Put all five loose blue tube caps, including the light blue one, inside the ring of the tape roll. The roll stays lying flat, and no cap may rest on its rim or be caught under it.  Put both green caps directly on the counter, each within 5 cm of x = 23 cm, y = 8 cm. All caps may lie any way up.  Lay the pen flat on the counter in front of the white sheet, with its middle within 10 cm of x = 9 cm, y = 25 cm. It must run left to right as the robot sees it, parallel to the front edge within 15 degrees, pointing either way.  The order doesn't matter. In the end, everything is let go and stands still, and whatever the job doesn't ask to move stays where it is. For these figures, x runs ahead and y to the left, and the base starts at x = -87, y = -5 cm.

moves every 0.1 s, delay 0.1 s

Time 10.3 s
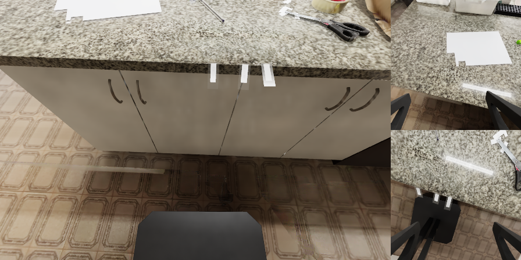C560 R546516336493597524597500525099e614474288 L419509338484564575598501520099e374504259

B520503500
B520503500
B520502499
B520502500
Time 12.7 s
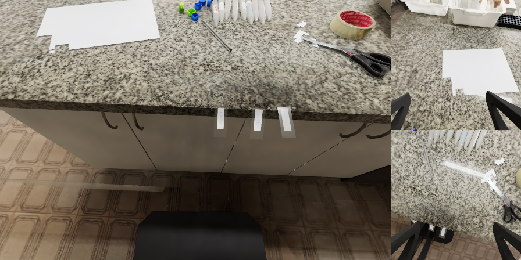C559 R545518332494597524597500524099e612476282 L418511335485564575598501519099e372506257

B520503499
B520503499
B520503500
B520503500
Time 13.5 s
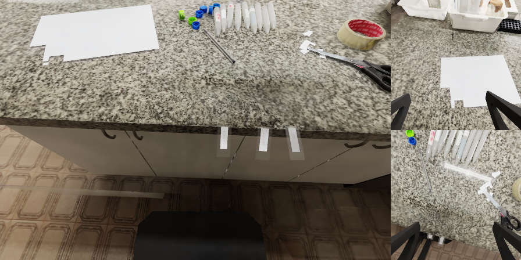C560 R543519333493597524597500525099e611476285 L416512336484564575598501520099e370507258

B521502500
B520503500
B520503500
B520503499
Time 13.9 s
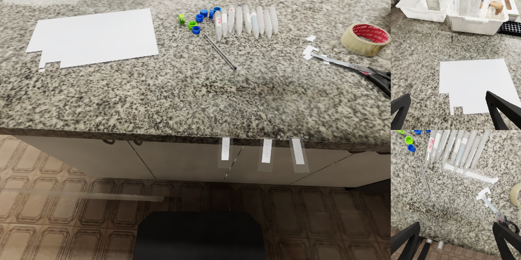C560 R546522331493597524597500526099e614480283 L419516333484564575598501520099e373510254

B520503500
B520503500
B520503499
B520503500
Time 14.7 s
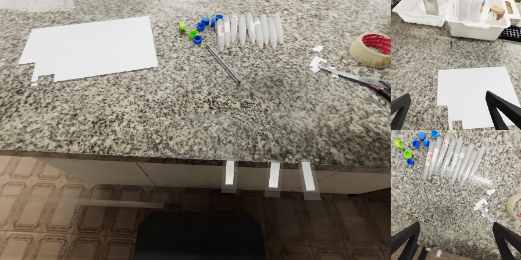C560 R543519331493597524597500525099e611476282 L416512333485564575598501519099e370507255

B520502500
B520502499
B520502499
B520503500
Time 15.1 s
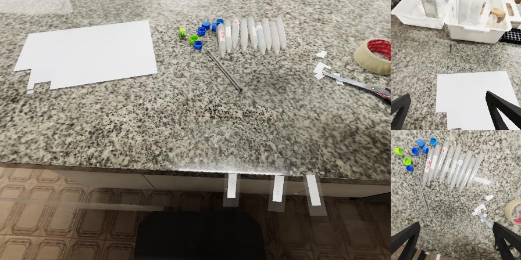C559 R546520326494597524597500524099e613477277 L419513330485564575598501519099e372507252

B520503500
B520503500
B521503500
B521503500
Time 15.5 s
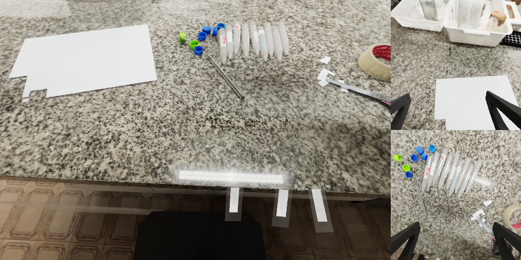C560 R545520333494597524597500525099e612477284 L418513336485564575598501519099e371508258

B521503500
B516502500
B510502500
B505502500
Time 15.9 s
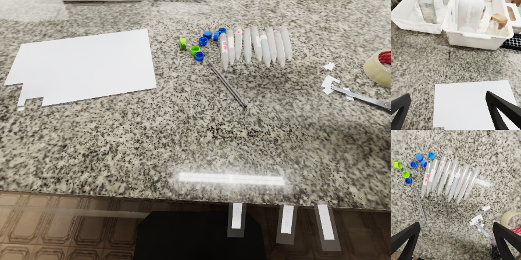C559 R545523331493597524597500526099e614480283 L418516332484564575598501521099e373511253

hold
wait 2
R493507500499499499492 L503506496495505499493
R486514500497498499492 L506512492489510498493
R477523500495495498479 L501510490489509498490
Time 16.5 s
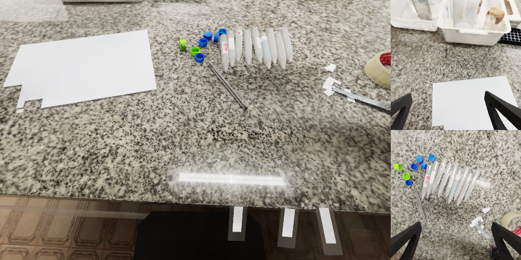C560 R537522334494597524596500526091e605479287 L415517334491570571599502510092e366509256

R474529500494495498484e476496517 L499511491489508498494e496495484
R480522501495497499492e479491510 L497508495493505498500e497491487
R483516503497497497481 L495504496494503500493
R479515505498497499481 L499508494491505500493
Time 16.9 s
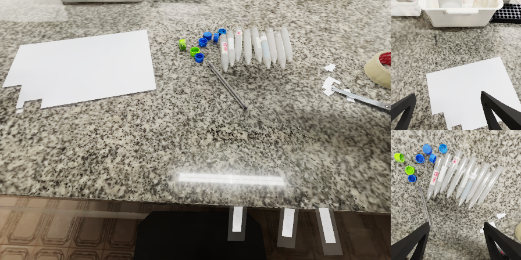C560 R528532334494598517595500532064e596479293 L416521331500579562600501499082e365508252

R474522502496496498490 L501509495492506500500
R474528500493495498481e471502518 L500509494492506500493e499492492
R474527502494496498481e471502516 L499511493490506500493e499489491
R478522505497497497491 L497508494492505501500
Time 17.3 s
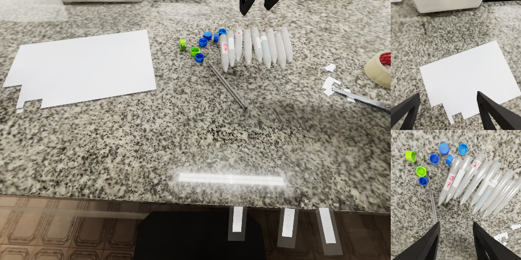C560 R518542333496599509592500539033e587480299 L418525328506586551599501487071e365506251

R475524505496496498500 L499509494491506501493
R475527504495496497500 L500510493490507501493
R476525505496497497500 L500510495491506501500
R475523504497496498500 L500510494491507502500
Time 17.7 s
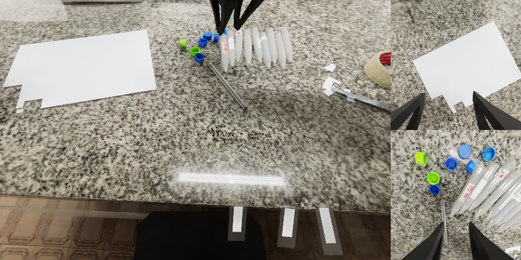C560 R507551334498600503589500545034e576484305 L419529325509592539597501476064e365503250

R477521505497497498500 L502511492489508502500
R484515504498498498500 L500508496492505502500
R487511504 L500508496492506503500
R488509504499500499500 L505511493489510504500
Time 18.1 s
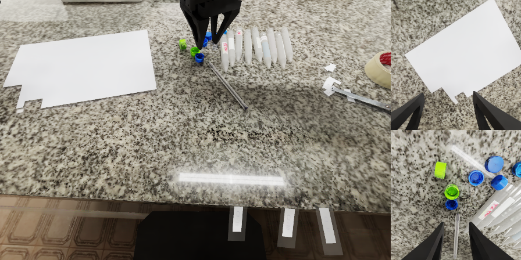C560 R500556334500600500587500549034e568487309 L420533322510596525594500465064e366498250

R491508503 L503508497493506504500
R496505503 L502507497494505503500
R501502503 L503508495493507503500e507482505
R502501503e499496499 L503508496492506504500
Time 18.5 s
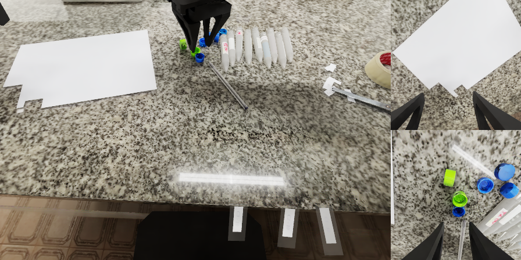C560 R497558334500600499587500549034e565488310 L421537319507599514589500455064e368493251

R501501503e499496499 L501503499495503503500
R502500502 L502503499497503502500
R499497502 L501506496495504503500e506489504
R499498501 L503505496495505503500
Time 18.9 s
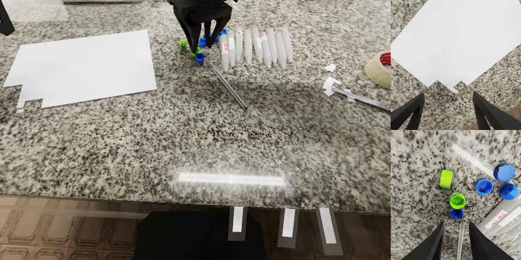C560 R498559335501600498587500549034e565488310 L422539318503600507586500450064e370489253

R499498501 L503504498495505503500
L502504498495504502500
L501502499497502502500
hold
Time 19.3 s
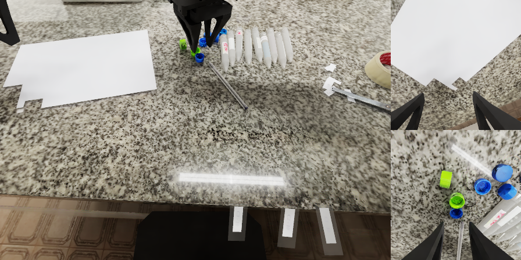C560 R498559335501600499587500549034e565487310 L423541317500600501583500445064e372485255

hold
hold
R501505499
R503509499
R503514498
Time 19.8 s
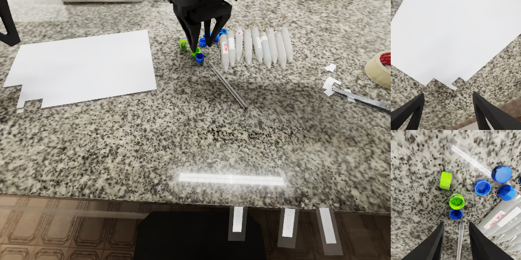C560 R498559336501600500587499549034e565488310 L423541317500600501583500445064e373485255

R503517497
R503518496
R503515496
R503511497
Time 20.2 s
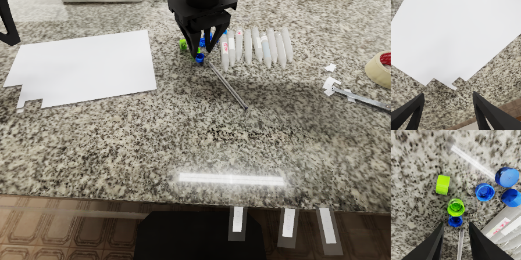C560 R498563336501600500587500548034e565490311 L423541317500600501583500445064e373485255

R502510497
R502511497
R502511497
R503511497
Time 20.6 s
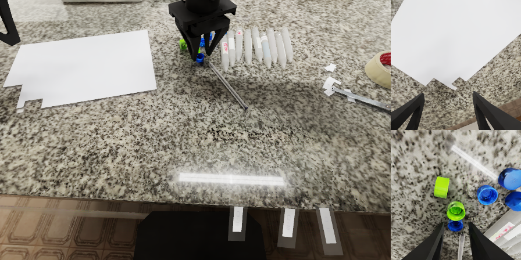C560 R498565336500600499588500548034e565491311 L423541317500600501583500445064e373485255

R502510497
R502508497
R502507497
R502506497500499500466
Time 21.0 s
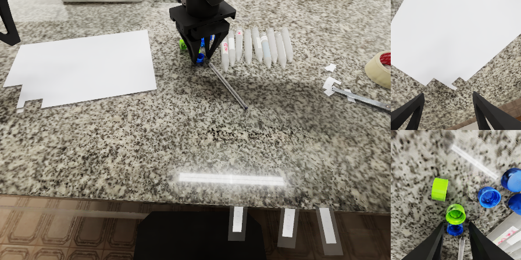C560 R498566336500600499588500548034e564492312 L423541317500600501583500445064e373485255

R502506497500499500466
R503504496499499500480
R503504495499499499481
R503504495499499499481
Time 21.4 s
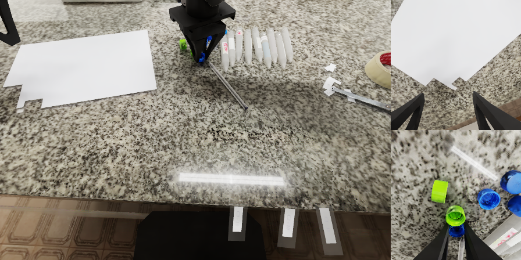C560 R498566336500600500588500548020e564492312 L423541317500600501583500445064e373484256

R503504495
R503496496 L510500501500507500493
R503489496 L520502501500513500493
R502479497 L527503501500517501494
R500470500 L529505499500519500500
R512470499 L529504498500518500495
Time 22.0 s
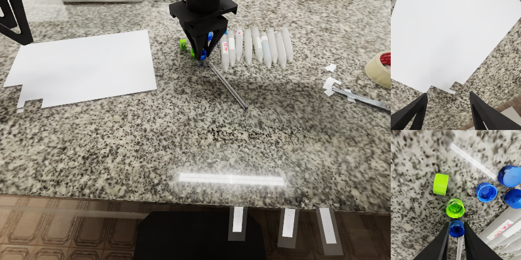C560 R499561335503600499587498549020e566489310 L432541318500600502569501428054e376482261

R524473498500501502490 L528504497499517500500
R525480499 L521504497499512500500
R527487499 L518504497500511500500
R531493495500500501490 L519504497500513499500
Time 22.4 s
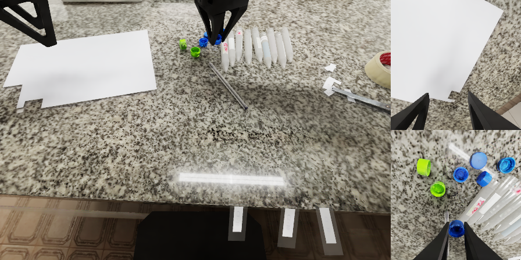C560 R507555335502600499588499548020e574484306 L440542318500600501555501416051e381480267

R539494496 L521504497500513500500
R541494498501502501490 L521504498500513500494e514492514
R540496497 L522504498500514500494e515491514
R540496496501502500490 L518505498499513502500
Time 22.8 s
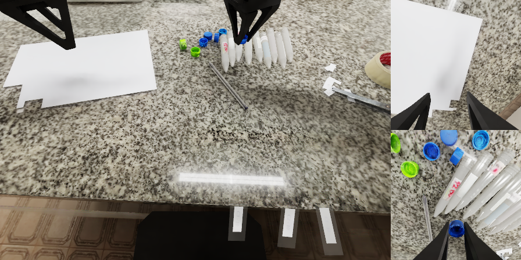C560 R521554334500600499588500547020e586484302 L449543317501600501537501407044e385478272

R540496497 L518503499500512501500
R540496498 L519504501500512500500
R540497497501502500490 L519504501500512500500
R540497497e529492475 L520503502501512499494
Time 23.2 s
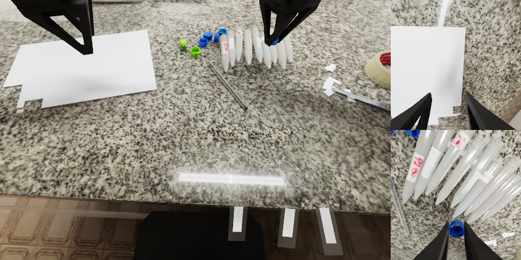C560 R536554333501600499589500545020e598483294 L456544316500600500521500402044e391475277

R540496496e527491474 L520502502501512499494
R540495496500502500490 L520503502500512500500e518493514
R540497496500503501490 L520503502501513500500e519492514
R540498497 L517504503501512501500
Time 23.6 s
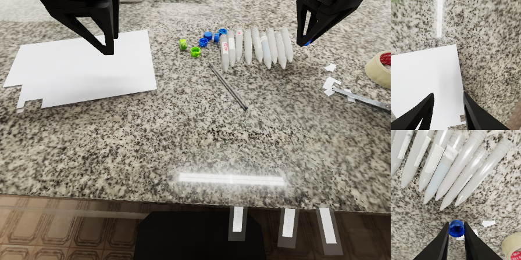C560 R551554332501600498590500545020e609482286 L464545316501600500501500400038e397474283

R539497497 L517502502500511500500
R539496497501503500490 L518503503500511500494
R540497497501504500490e522502473 L521504502501512500494
R540496499501503501490 L521503502501512499500
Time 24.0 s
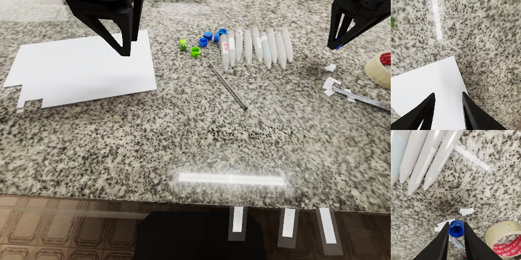C560 R566554330501600498590500544020e618485277 L471546316499600500485500401032e404472288

R542496500501503501490 L521502501500513499500e520497512
R543497502502505501490 L521503502500513499500e521496512
R543496502502505501490 L519503503501512501500
R542497501502504501490 L521504503501513500500
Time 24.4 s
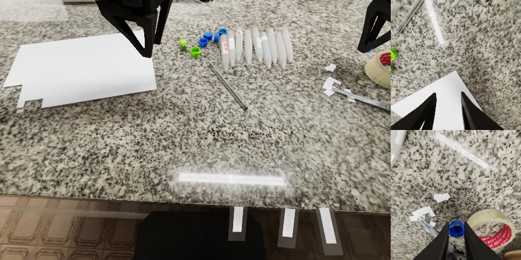C560 R580554328501600497590501544020e625487268 L479546316500600500466500406032e412472293

R543498502502505500490 L525504502500515499500
R531498502501505500490 L520503501499511499500
R524499502502504501490 L521502503501512499500
R521499502e509510488 L525503502501515499500e524504513
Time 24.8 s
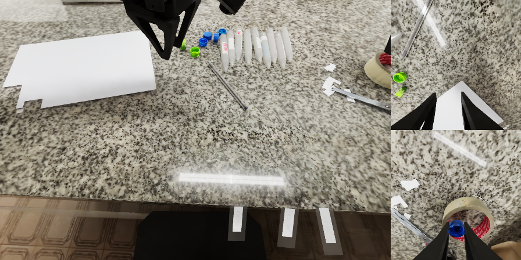C560 R590555328501600498590500543020e629490262 L486547317499600501449500414032e421473298

R518499501501504500490 L532505501500517499500e530506516
R510499502501504501490 L532505501500519500500
R504498502 L531507502499518498500
R504498502 L529508503500516498500
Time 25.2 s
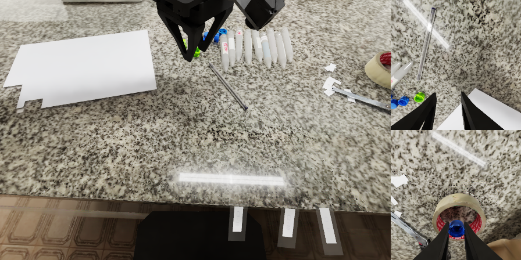C560 R594555328501600498591500541020e631491260 L498549316499600501427500432032e431475303

R504498502 L519506501499509498500
R504498502 L516506501500508498500
R504499501 L515507501500510499500
R503500500 L517509499499509499500
